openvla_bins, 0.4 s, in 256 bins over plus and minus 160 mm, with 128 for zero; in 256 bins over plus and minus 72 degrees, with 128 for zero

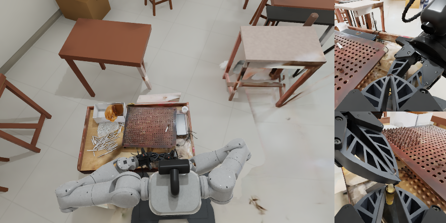R -58 313 1328, -77 -16 62, 49 -78 40, 11. L -64 294 1294, 79 -12 60, 44 79 -42, 7. Camera 1379, -2 -46 -89

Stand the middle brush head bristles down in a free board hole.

128 127 128 128 128 128 0 128 126 123 128 128 128 0
